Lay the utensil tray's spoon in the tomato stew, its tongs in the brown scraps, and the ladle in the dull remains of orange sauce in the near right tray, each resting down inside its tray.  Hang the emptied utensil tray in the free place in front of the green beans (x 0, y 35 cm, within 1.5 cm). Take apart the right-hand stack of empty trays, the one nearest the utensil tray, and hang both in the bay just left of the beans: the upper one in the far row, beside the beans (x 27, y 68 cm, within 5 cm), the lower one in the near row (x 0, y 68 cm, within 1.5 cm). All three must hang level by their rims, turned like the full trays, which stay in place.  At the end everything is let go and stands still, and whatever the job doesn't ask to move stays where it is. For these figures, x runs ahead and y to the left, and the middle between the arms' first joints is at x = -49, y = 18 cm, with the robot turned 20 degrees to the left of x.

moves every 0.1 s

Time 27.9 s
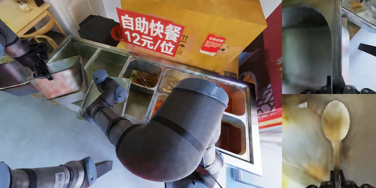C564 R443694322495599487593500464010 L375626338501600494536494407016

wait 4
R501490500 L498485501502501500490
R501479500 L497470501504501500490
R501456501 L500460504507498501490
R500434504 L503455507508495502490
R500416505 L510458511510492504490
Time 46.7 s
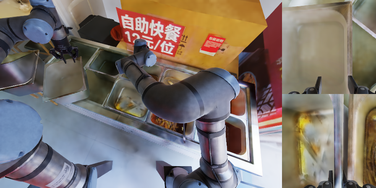C564 R487691364487593465533538587015 L388633373480598494593521531047

R502509505503500499490
R501505503
R501502502
hold
hold
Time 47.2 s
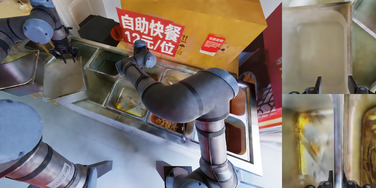C564 R488693365487594467533535587015 L388633373480598494593521531047

hold
hold
R500497500500500500514
R500495500500500500512
R500493500500500500531
R500491500500500500531
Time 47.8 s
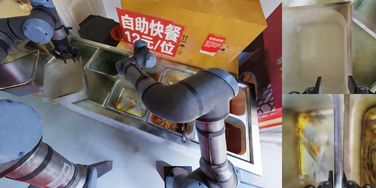C564 R488693365488593467533536587022 L388633373480598494593521531047

R501481504500500500530
R502472508500500500518
R510454509500503499510
R518438509499506498500
R536443487497514494500
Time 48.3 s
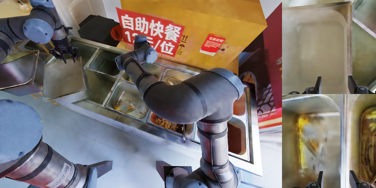C564 R490683367488593466535536586046 L388633373480598494593521531047

R552452465495522490500
R565467444493528487500
R573479430492533485500
R577487422491535484500
R578491419491536484500
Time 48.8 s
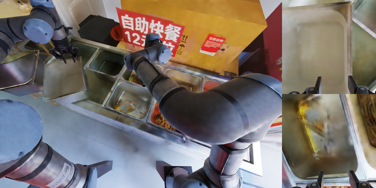C564 R508673350489592462563536569045 L388633373480598494593521531047

R580495418491537483500
R581498417491537483500
R582501418490537483500
R582504418490538483500
R583508420490538483495
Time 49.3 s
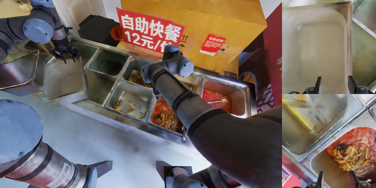C564 R530673327490590457587529540045 L388633373480598494593521531047

R583510421490538483495
R583513422490538483492
R584515422491538483492
R581516425491536483492
R579516428491535484495
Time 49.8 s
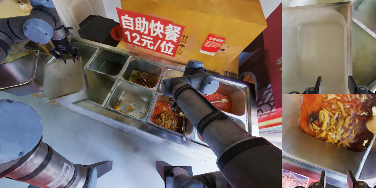C564 R554677303487587452599514499039 L388633373480598494593521531047

R566514439492530486495
R555512450494525488500
R537508466496517492500
R523504479498510495500
R512502489499505497500
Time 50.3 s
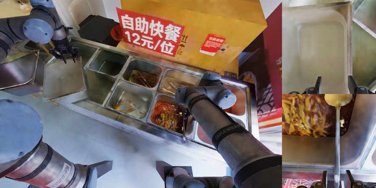C564 R571681287484585449596501472034 L388633373480598494593521531047

R506500494
R503500497
hold
hold
hold
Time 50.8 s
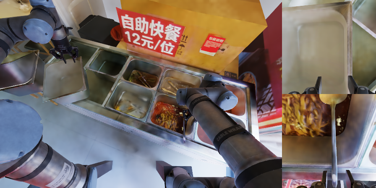C564 R573681285485585449596500470034 L388633373480598494593521531047

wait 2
L503508501498500503500
L506517503496500507500
R499508500 L513534505493500514500
R499517499 L519549507491500520500
R499534497 L520560508490500523500
R498549495499499501500 L520568508489500524500
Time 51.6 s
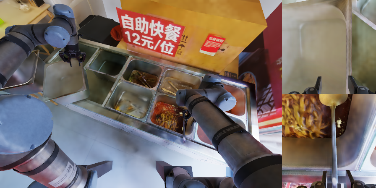C564 R573684285485585450596500470034 L392644374466593487588536530047

R497555491 L510565504492500519500
R496557487 L501561500494500514500
R496550485 L493552497496500509500
R495543484 L488546494498500505500
R497529488500499500484 L490531495499500503483
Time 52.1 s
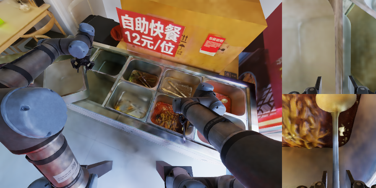C564 R572700282484585449596500471034 L392661374453586482582550527047

R498517492500499500484 L493519497499500501483
R499509496500500500466 L495510498500500501460
R499504498500500500466 L498505499500500500460
R499502499500500500474 L499503499500500500466
R499501499499500500482 L499502500500500500471
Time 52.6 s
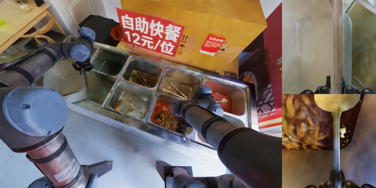C564 R571703281485585450596500472012 L391665373453586481582551527015

R499501499499500500488 L499501500500500500483
R500501499499500500488 L499501500500500500487
R500501499499500500488 L500501500500500500487
L500501500500500500487
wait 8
R500490499501498500490 L500491500
R500479499503495500490 L500482500501500500490
R503456499506489501490 L501479502501499501490
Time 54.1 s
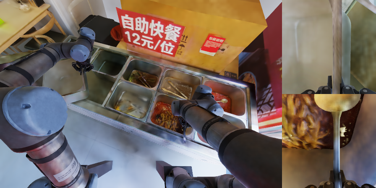C564 R571701281485585450596501473012 L391664373453586481582551527013

R506437500510484502490 L503476504501497501490
R522435499515475504490 L509479511501492501490
R538438498520467505490 L515484516501486500490
R557452498524461506490 L521490522501481500490
R571464496527457506490 L525494526501477500490
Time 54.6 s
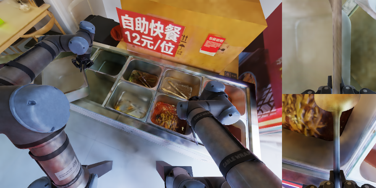C564 R579683281494592462600507501012 L394659376455586477578551536013

R585476496527456506490 L526496528501475500490
R595484495527457505490 L527497528501473500490
R603493494524461504490 L526498528501473500490
R609499493521466504490 L525498527501472500490
R610509493518470503490 L524499525501472500490
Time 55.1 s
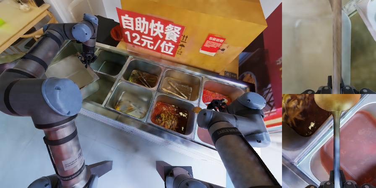C564 R607679279499599487590506544012 L401659385463586466566550556013

R609519492516474503490 L523499524501472499490
R589540494513480502490 L522499522502473499490
R570559495510485501490 L521499520502473499490
R545577496506490501490 L518500516503474500490
R526588497504494500490 L517502513503475500490
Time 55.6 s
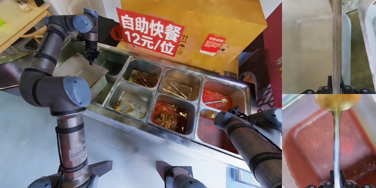C564 R632692277499600500579501562012 L408659391474587459547549573013

R513594497502497500490 L513509510503479500490
R505597498 L509517508502483500490
R502588498 L504524507501487500490
R500579498 L501530506500490500490
R499565498 L499532505500493499490
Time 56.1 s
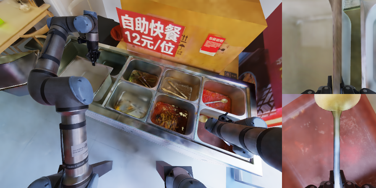C564 R635719277499600502578500563012 L410665394481588456534547581013

R499554498 L499532505501495499490
R499537498 L499531503502497499490
R499524498 L500530502502498499490
R500513499 L500529500503499499490
R500507500 L500525499504499499490
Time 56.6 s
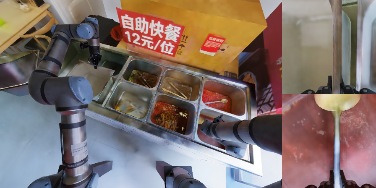C564 R634730276499600501578500563012 L409676394484589457532546583013

R500503500 L500525499504500499490
L500525498504500499490
L500525498504500499490
L501524499504500499490
L500525498504500499490
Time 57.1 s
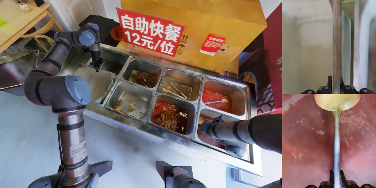C564 R634730276499600501578500563012 L409684394485590460532543585013

L500525498503500499490
L501522500504500499490
L503519503505500498490
L503514505505500498490
L504510506505500498490
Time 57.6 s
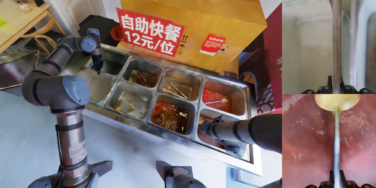C564 R634730276499600501578500563012 L410692394486592464533539586013

L503505505504500499490
L502501504503500499490
L502498503
L501497502
L501496501
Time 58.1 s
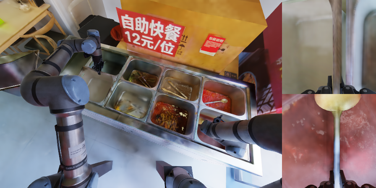C564 R634730276499600501578500563012 L410694395487593466533536587013

L501496501
L501496501
L501497501
L500498500
hold
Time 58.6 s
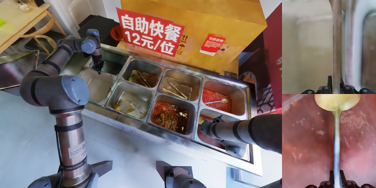C564 R635730276499600501578500563012 L410693395487593467533536587013

hold
hold
hold
R500500500500500500518 L500499500500500500515
R500500500500500500518 L500496500500500500515
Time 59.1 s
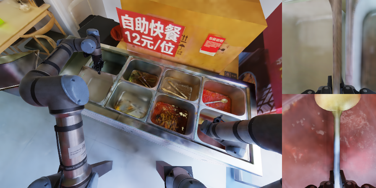C564 R634730276499600501578500563012 L410692395487593467533536587013

R500491500500500500518 L500494500500500500534
R500482500500500500518 L500493500500500500534
R500463500500500500516 L501486504500500500527
R500446500 L502481506500500500519
R500431500 L504466511500500500507
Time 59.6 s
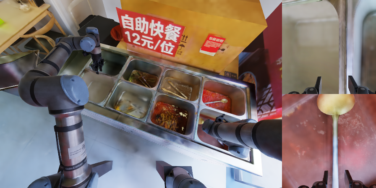C564 R635723276499600502578500563030 L410689396487593467533536587047

R500420499 L506454515
R500413499 L506442514503500499500
R500410500 L505433512506500498500
R500410499 L503429505509500497500
R500412499 L501425500512500496500
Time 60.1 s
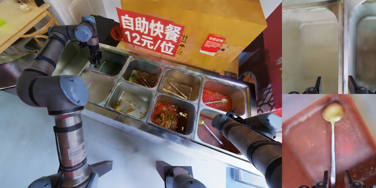C564 R635700276499600501578500563030 L412674399488594469534533588047

R500425499 L499435497512500496500
R500437499 L498447495511500496500
R500457499 L498465496507500497500
R500473499 L499479497505500498500
R500485500 L499489499
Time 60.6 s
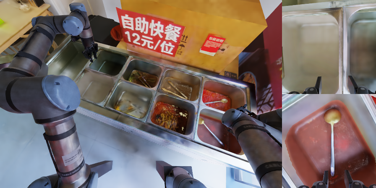C564 R635681276499600501578500563030 L411656398492598479535522591047

R500492500 L500495500
R500497500 L500499500
hold
R500502500
R500503500
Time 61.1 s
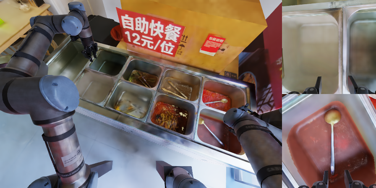C564 R635678276499600502578500563030 L411655398493598481535521591047

R500503500
R500503500
R500503500
R500502499
hold
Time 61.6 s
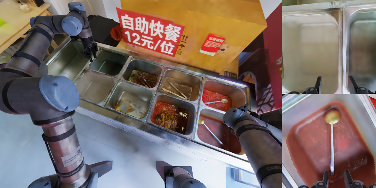C564 R635679276499600502578500563030 L411655398493598481535520591047

hold
hold
hold
hold
hold
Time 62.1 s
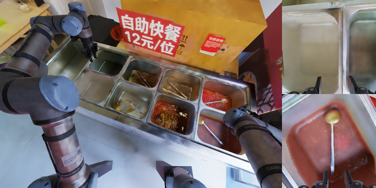C564 R635679276499600501578500563030 L411655398493598481535521591047

hold
hold
hold
hold
hold
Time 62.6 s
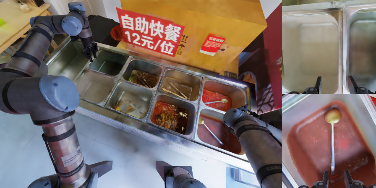C564 R635679276499600501578500563030 L411655398493598481535521591047

hold
hold
hold
hold
hold
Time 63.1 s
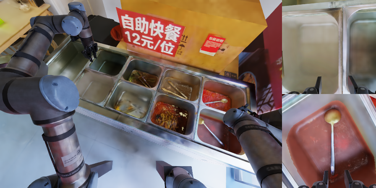C564 R635679276499600501578500563030 L411655398493598481535521591047

done
